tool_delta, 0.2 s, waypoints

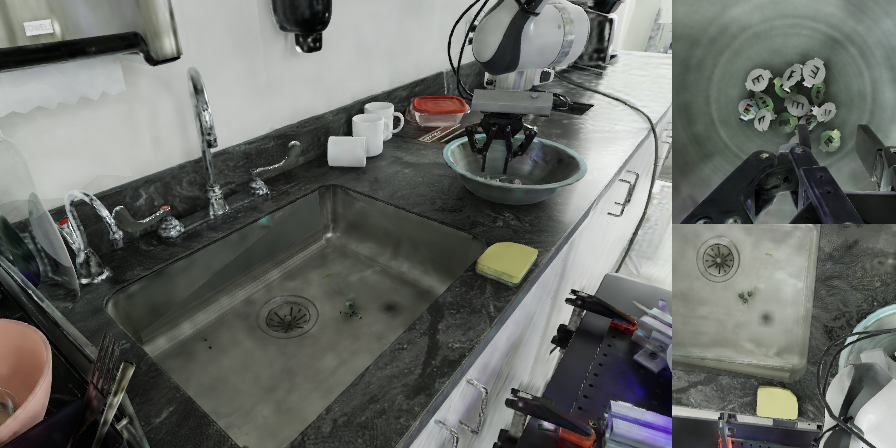R 323 383 848, 0 100 1, -94 0 34, 36. Camera 572, -2 52 86, 100 3 0

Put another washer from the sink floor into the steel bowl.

R532521434500501501504
